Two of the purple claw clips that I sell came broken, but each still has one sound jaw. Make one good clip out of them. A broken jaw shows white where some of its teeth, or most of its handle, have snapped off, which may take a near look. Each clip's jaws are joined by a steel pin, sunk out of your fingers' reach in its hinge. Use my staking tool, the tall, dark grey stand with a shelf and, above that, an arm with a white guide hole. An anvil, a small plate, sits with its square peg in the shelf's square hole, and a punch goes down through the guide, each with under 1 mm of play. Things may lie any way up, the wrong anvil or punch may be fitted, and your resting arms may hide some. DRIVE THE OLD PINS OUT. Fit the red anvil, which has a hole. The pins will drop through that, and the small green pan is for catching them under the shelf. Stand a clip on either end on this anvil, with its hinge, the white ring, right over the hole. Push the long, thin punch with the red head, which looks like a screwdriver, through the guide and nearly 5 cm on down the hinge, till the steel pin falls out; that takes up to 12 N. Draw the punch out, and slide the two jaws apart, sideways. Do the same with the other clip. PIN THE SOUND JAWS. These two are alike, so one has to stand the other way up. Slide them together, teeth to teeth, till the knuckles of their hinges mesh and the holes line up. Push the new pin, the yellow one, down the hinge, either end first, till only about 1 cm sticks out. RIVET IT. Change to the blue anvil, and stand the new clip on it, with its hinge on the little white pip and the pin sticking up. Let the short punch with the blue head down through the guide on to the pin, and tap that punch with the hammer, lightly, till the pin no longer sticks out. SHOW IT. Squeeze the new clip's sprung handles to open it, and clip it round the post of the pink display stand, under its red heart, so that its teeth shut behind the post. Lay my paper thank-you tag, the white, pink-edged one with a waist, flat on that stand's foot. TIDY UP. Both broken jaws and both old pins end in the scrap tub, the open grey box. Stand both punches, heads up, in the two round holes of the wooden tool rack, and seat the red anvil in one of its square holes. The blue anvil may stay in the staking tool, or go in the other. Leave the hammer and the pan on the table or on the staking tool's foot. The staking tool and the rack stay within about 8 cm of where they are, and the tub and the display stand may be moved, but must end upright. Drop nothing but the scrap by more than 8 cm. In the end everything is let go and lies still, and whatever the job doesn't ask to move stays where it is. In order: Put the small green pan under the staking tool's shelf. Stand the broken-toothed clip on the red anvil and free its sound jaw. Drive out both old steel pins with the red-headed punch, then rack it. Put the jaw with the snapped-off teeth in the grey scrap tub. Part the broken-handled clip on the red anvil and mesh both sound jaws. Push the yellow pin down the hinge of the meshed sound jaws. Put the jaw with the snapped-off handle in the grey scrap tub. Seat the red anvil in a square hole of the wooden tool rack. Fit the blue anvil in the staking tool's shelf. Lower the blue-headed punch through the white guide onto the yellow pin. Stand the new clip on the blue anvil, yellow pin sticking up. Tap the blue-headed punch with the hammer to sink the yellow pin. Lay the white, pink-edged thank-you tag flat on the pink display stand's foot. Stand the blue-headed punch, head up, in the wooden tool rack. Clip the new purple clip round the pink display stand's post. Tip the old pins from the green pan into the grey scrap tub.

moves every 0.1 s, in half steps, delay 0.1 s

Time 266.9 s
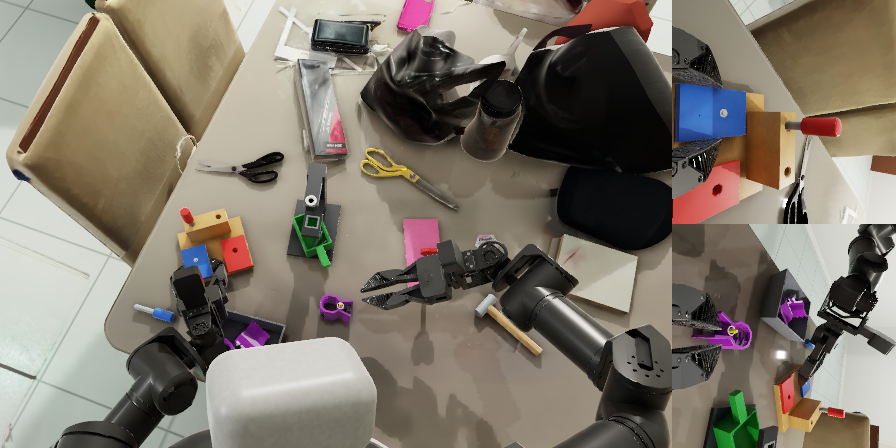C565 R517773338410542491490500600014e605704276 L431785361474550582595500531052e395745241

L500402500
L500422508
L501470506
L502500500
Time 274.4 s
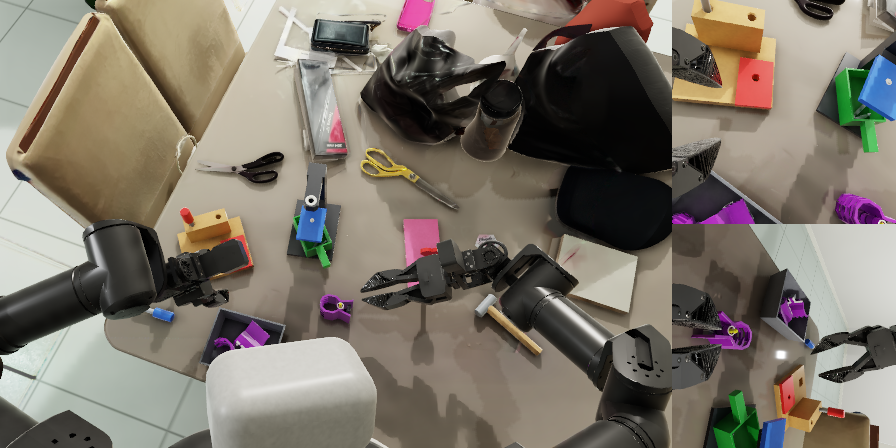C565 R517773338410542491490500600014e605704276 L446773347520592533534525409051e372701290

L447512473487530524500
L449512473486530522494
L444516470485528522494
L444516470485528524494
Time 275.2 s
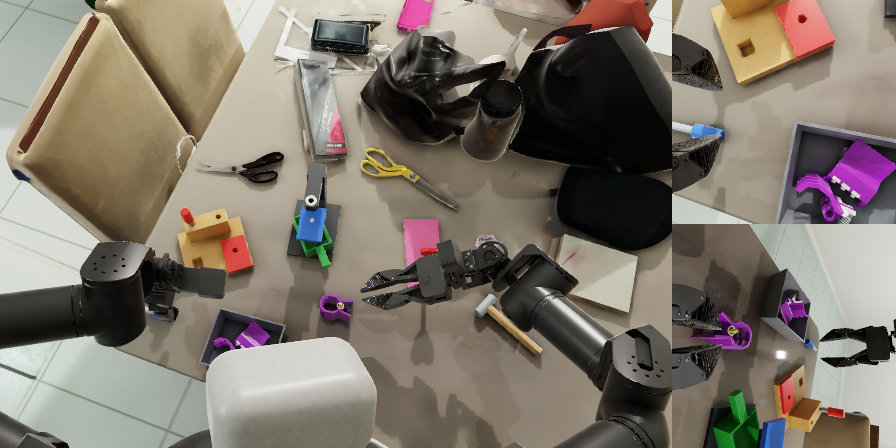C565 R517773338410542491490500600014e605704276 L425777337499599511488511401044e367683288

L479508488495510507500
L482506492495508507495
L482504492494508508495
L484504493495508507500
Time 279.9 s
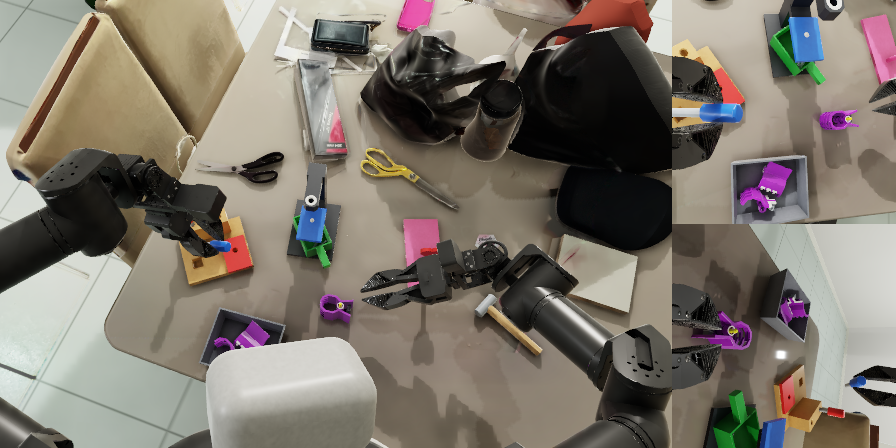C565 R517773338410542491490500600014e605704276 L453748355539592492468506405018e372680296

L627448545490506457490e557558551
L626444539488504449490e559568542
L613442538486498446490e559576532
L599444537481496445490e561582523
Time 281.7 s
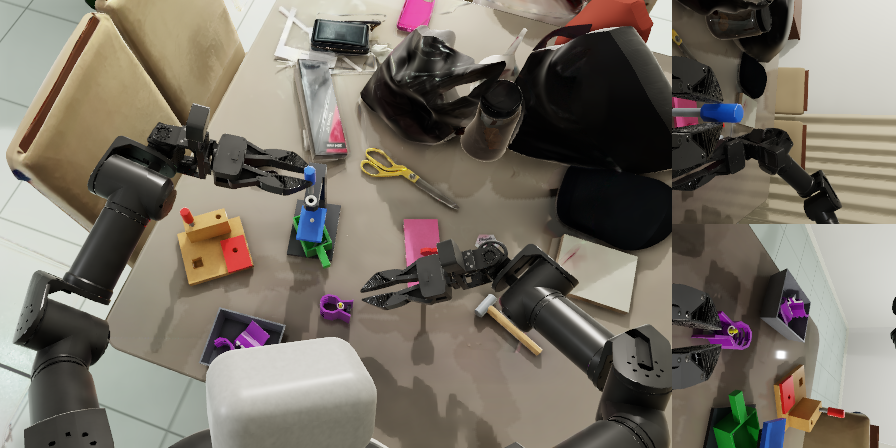C565 R517774338410542491490500600014e605705276 L494725377598513485485500401018e402719305

R491530498498506500500
R492530494498506500500
R495522497
R489516496
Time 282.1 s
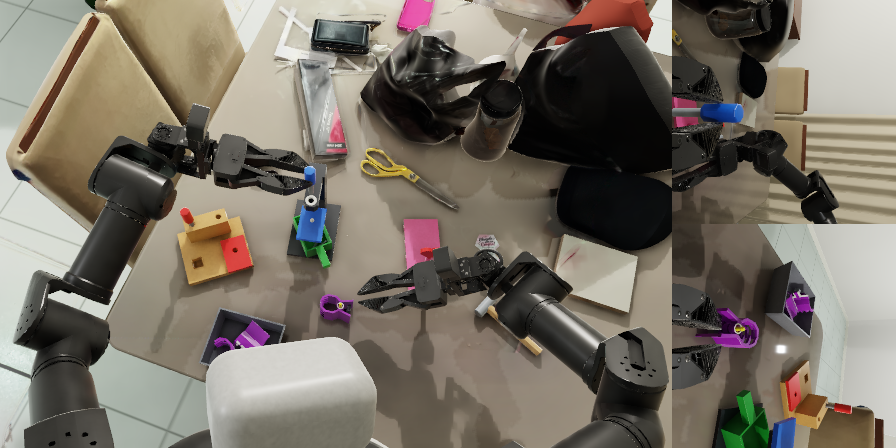C565 R515778338409542495494500600014e604707276 L494724377598513485485500401018e402719305

R477512499
R474514496
R480510494
R485508495
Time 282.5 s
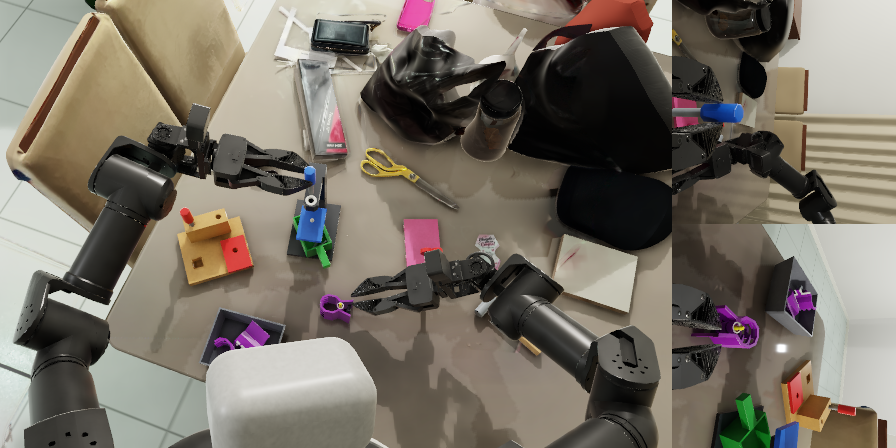C565 R511781337409542495495500600014e602708277 L494724377598513485485500401018e402719305

R491504498
R495504497
R500502498500500498486
R500502498500500498486
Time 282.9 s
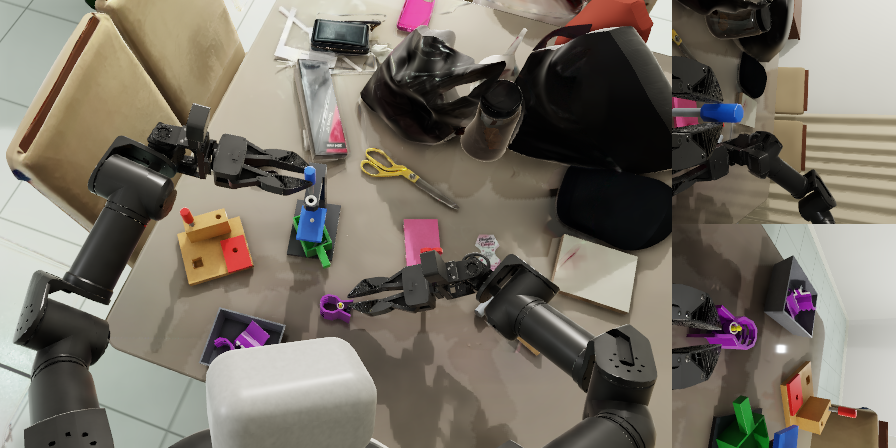C565 R510781337409542495494501600011e602709277 L494724377598513485485500401018e402719305

R498500498500500500492
hold
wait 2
R500488500
R500476500
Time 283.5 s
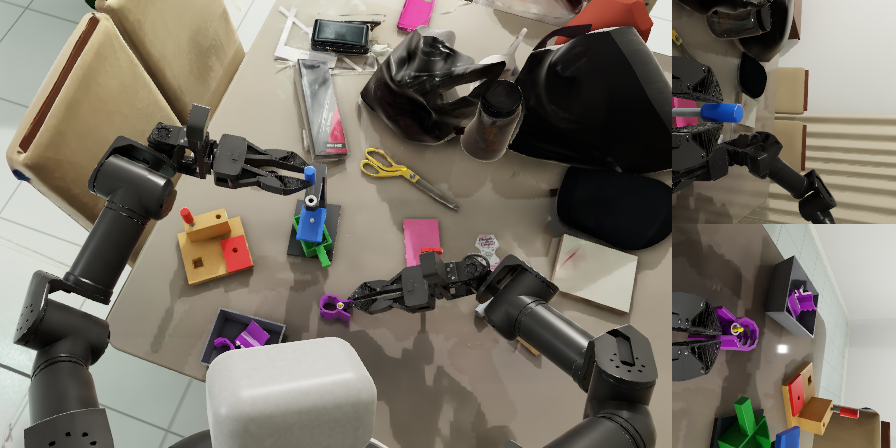C565 R510781337410543495494501600004e602708277 L494724377598513485485500401018e402719305

R500468502
R498466502
R499464504
R499464504
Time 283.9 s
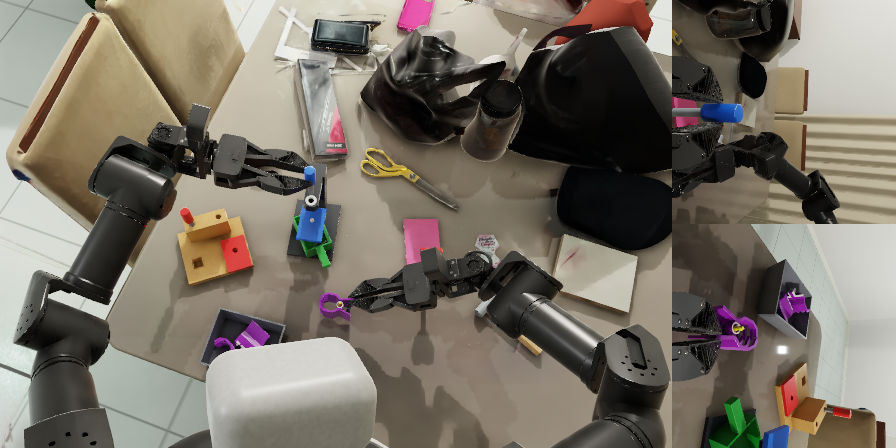C565 R510776336410543494494501600004e604706276 L494724377598513485485500401018e402719305

R501466504
R500478502
R500476502
R500472500
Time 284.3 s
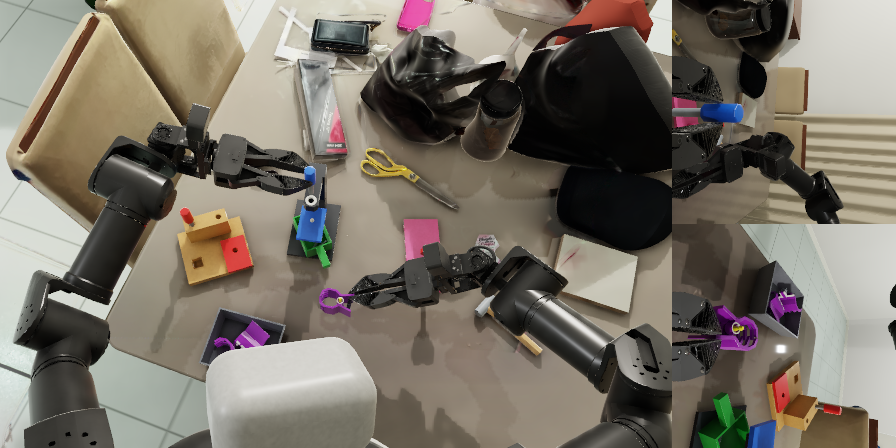C565 R510771337410543495495501600004e606703275 L494724377598513485485500401018e402719305

R498466502
R498466502
R498464502
R500464502
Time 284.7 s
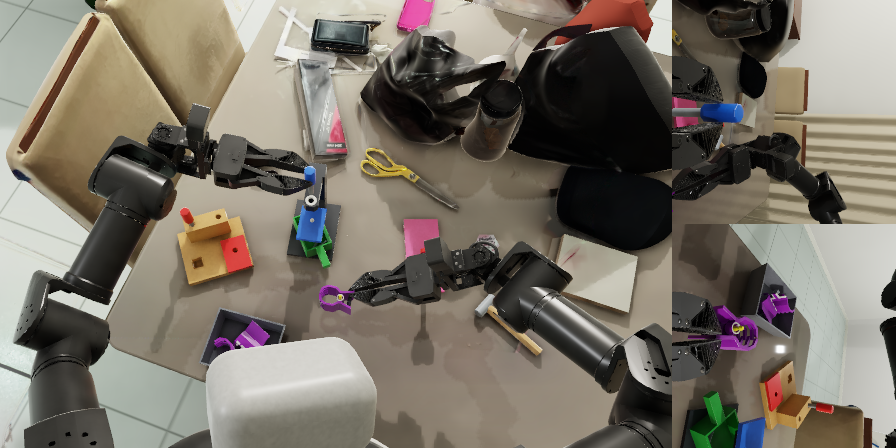C565 R510766337410543495495501600004e608700274 L494724377598513485485500401018e402719305

R500466502
R500478502
R500488500
R500496500
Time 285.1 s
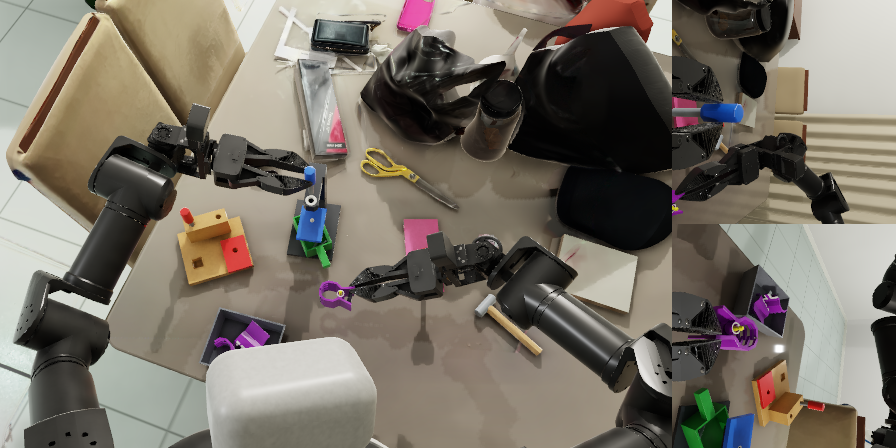C565 R510761337410543495495501600004e609698273 L494724377598513485485500401018e402719305

hold
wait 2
R495496522502508500497e498504500
R483492570502526502497e493516504
R474486613502546502497e489528505
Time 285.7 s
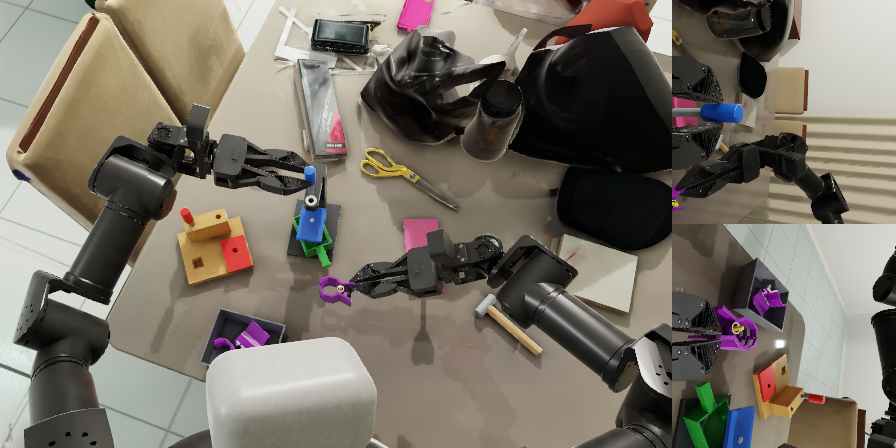C565 R509760344410543504504500600004e608699273 L494724377598513485485500401018e402719305

R485484631502554502497e486534501
R502482615502550502497e487532499
R509490574500534500497e491522498
R501494524500512502497e498510498
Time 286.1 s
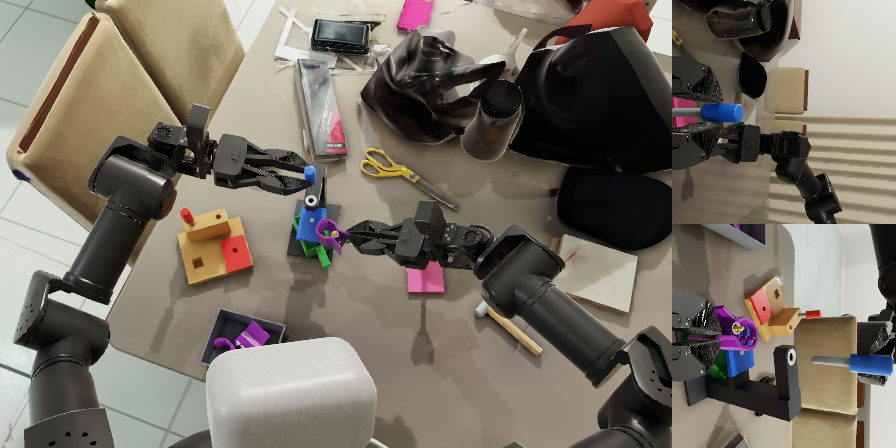C565 R509758366416543533536499593004e606704274 L494724377598513485485500401018e402719305

R497498503
hold
hold
hold
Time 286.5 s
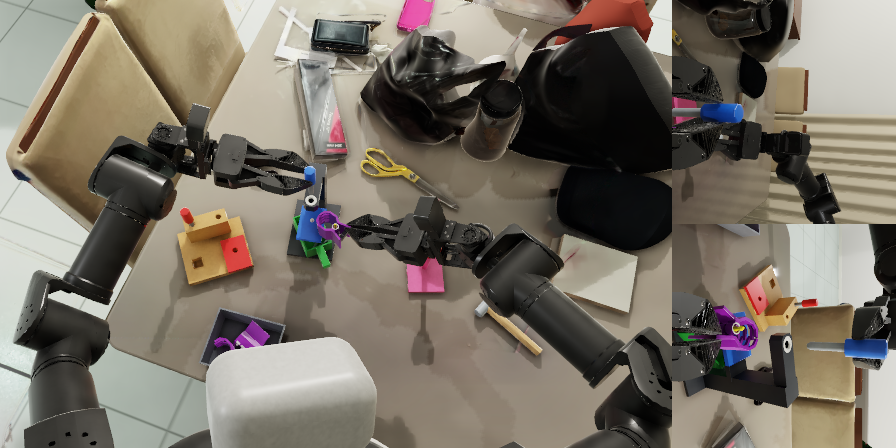C565 R509757368417542535539499592004e606705274 L494724377598513485485500401018e402719305

hold
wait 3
R492500508
R483502516
R480500519500500498497
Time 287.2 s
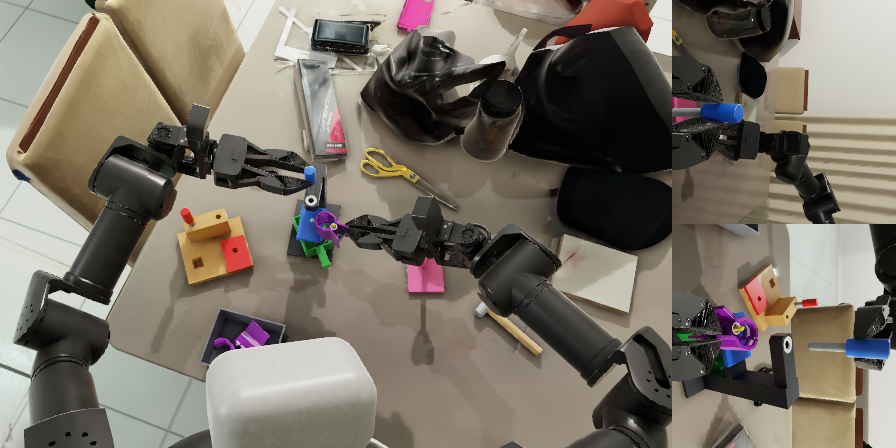C565 R507758369416542535539499592004e605706275 L494724377598513485485500401018e402719305

R482500519
R482498519
R487500515
R491500512
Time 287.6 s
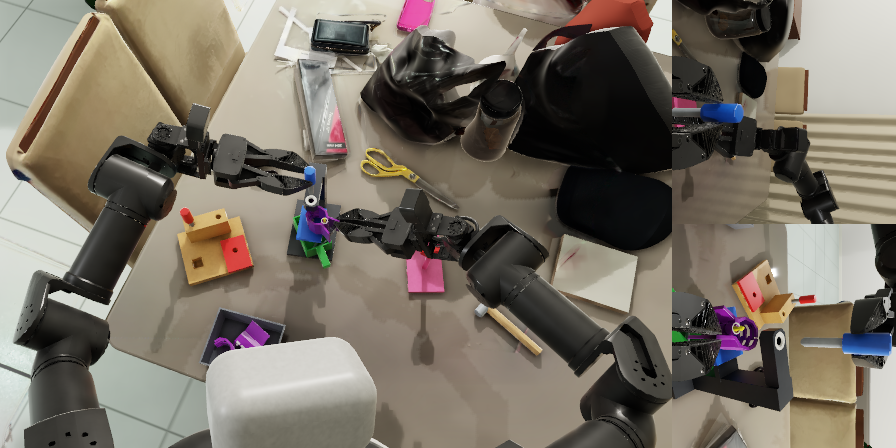C565 R503758372417543535539499592004e602707278 L494724377598513485485500401018e402719305

R491500512
R489500513500500498497
R491498512
R491498512
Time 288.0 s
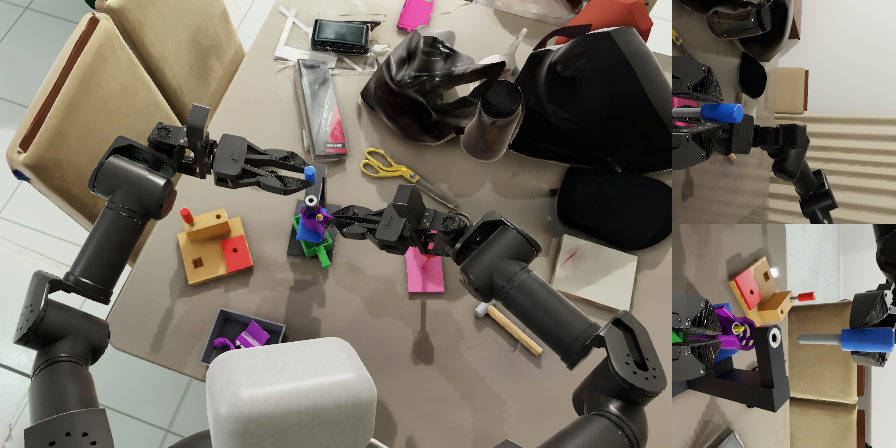C565 R501758374417543535538500592004e600708281 L494724377598513485485500401018e402719305

R492500510
R494500510
R496500509
R495500507
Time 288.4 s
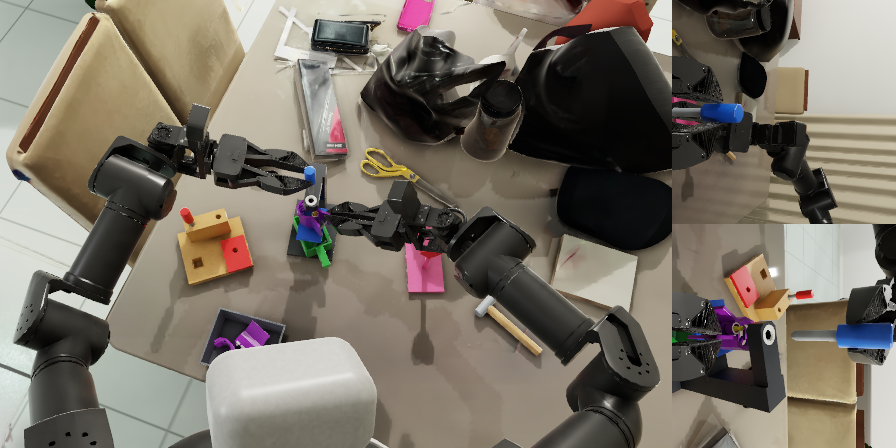C565 R499758375417543535539500592004e599708282 L494724377598513485485500401018e402719305

R495500507
R495498507
R497498507
R497500507500500498497
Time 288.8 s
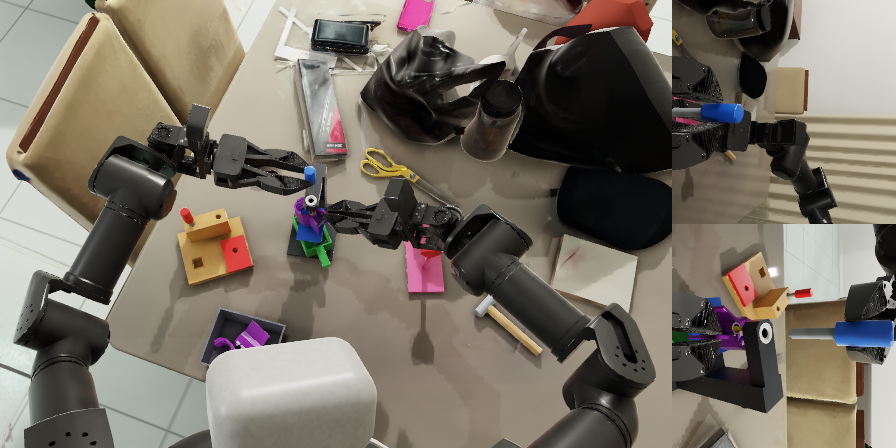C565 R497758376417543535538500592004e598708283 L494724377598513485485500401018e402719305

R499500506
R499498504
R499500504
R497502505
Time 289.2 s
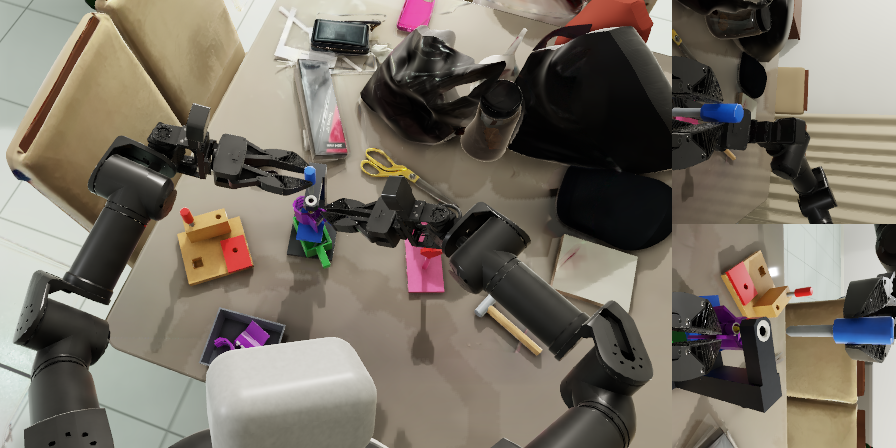C565 R497758377417544535539500592004e597708284 L494724377598513485485500401018e402719305

R495502505
R499504504
R503504503
R502506502
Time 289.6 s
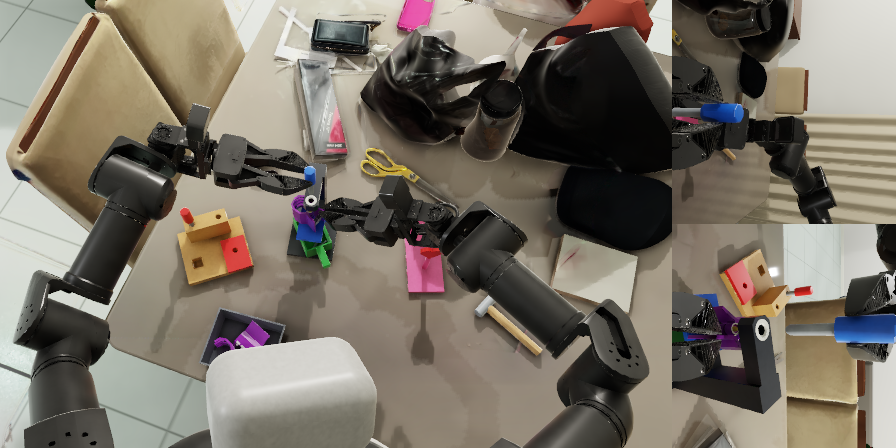C565 R496759378417544535539500592004e596709285 L494724377598513485485500401018e402719305

R502506500
R502504500
R502504500
R502504500
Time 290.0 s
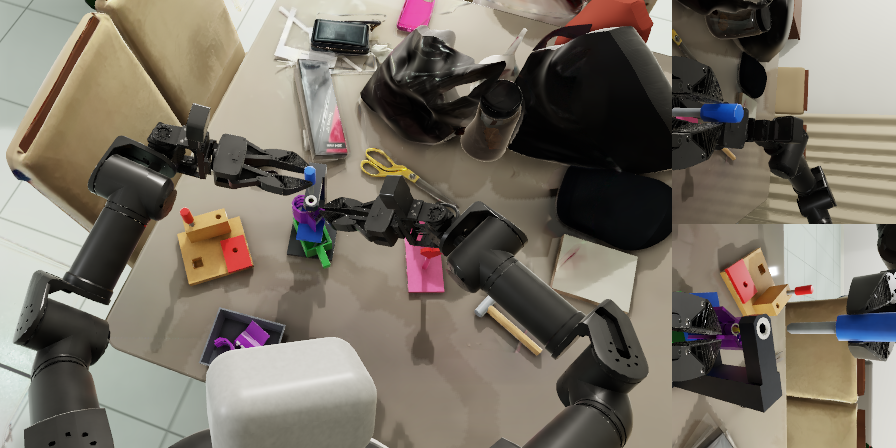C565 R496759378417544535538499592004e596709285 L494724377598513485485500401018e402719305

R502504500
R502504498
R502504500
R502504500
R502504500
R502504500
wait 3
R502498500
R502492500
R503494497
R504494499
R500496500
R498500500
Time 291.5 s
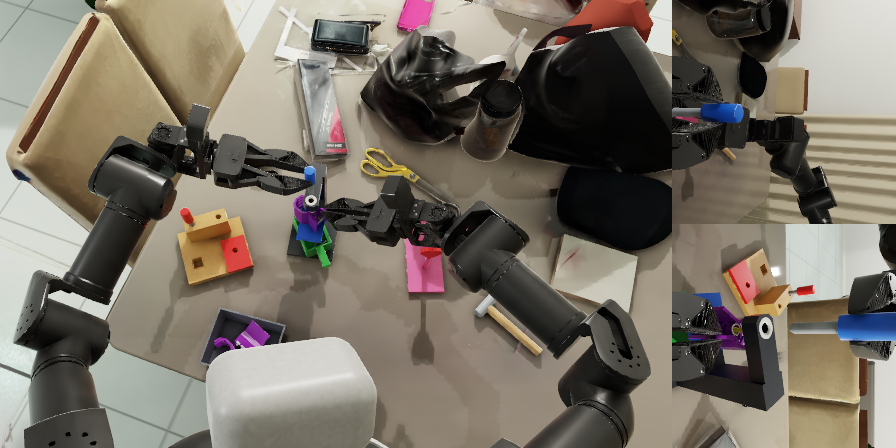C565 R497759378418545535538499592004e596709285 L494724377598513485485500401018e402719305

R498502500
hold
hold
hold
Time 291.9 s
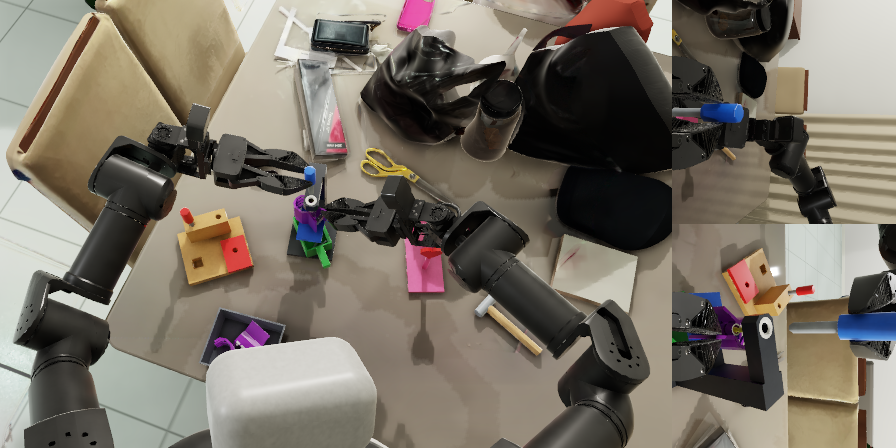C565 R497759378417544535538499592003e596709285 L494724377598513485485500401018e402719305

hold
L498522500500498502490
L498540500
L498538498
L500524498
L500518500
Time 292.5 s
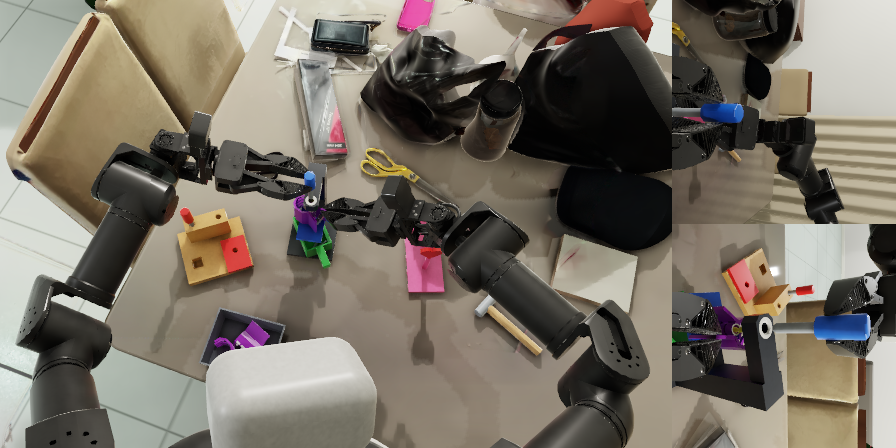C565 R497759378417544535538499592003e596709285 L494730377598514486485500401018e403720304

L500522498
L500522498
L500524498
L500524498
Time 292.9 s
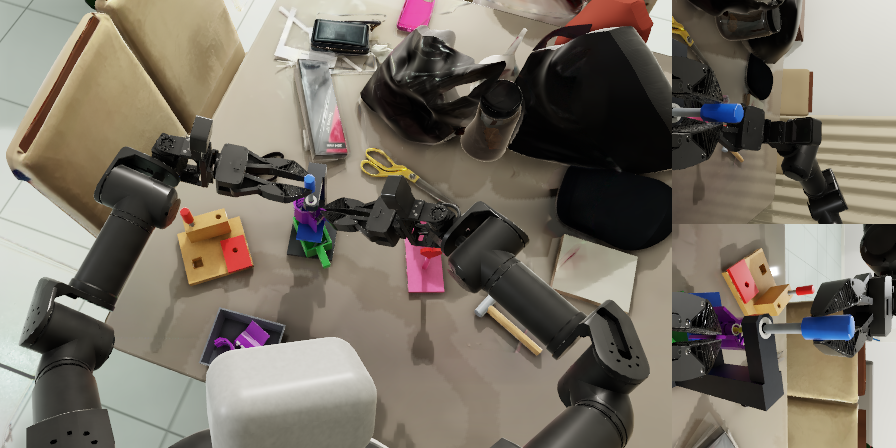C565 R497759378417544535538499592003e596709285 L494733377598514485485500401018e403721304

L500524500
L500516500
L500512500
L500514500
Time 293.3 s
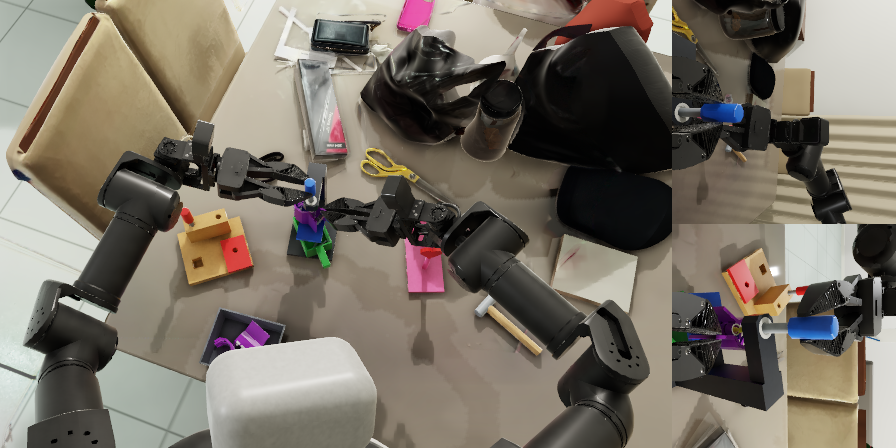C565 R497759378417544535538499592003e596709285 L494736377598514485485500401018e404722304

L500516500
L498518500
L498516500
L500514500
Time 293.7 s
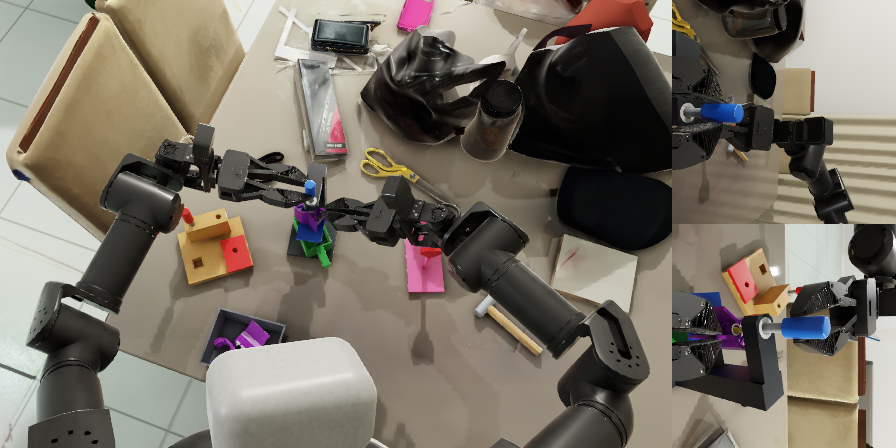C565 R497759378417544535538499592003e596709285 L494738377598514485485500401018e405722304

L500508500
L498506500
L498504500
L500504500
L500504500
L500504500
hold
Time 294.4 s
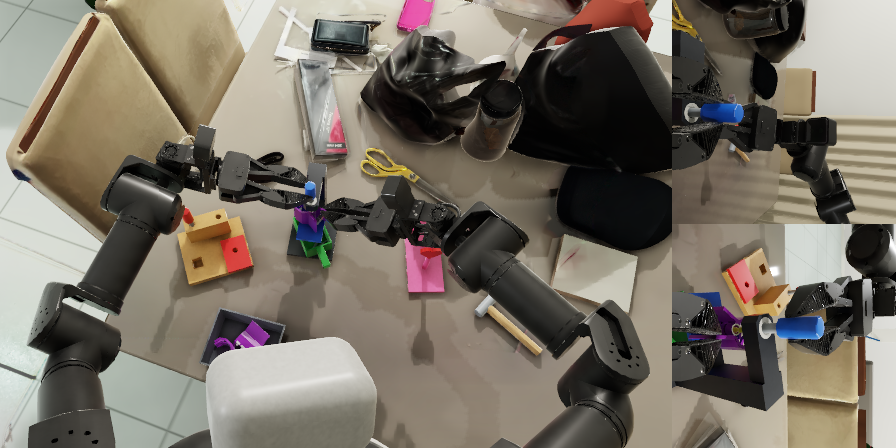C565 R497759378417544535539499592003e596709285 L494739377598514485485500401018e405723304

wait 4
L500500500500500502518
L500500500500500502518
L500498500500500500516
L500498500500500500507
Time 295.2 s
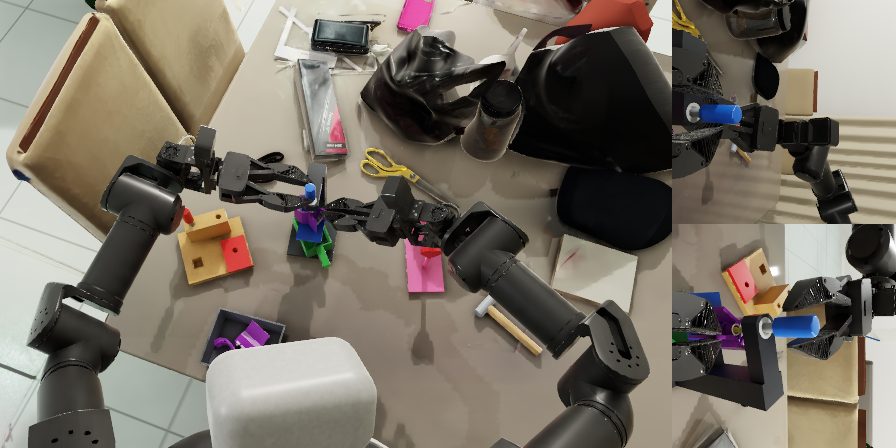C565 R497759378417544535539499592003e596709285 L494739377598515486485500401031e405723304

hold
hold
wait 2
L478496503
L456492506
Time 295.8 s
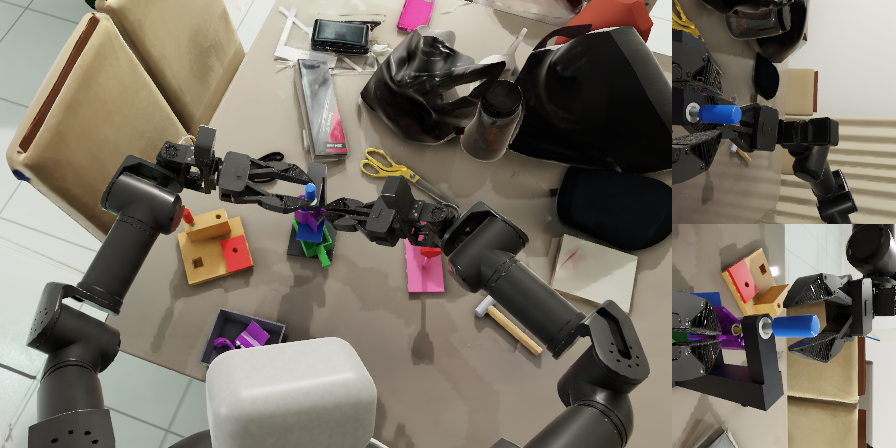C565 R497759378417544535539499592003e596709285 L493739377598515485485499401035e405722304

L465494508
L483488506503498514500
L490482502505500530500
L486472503508502537500
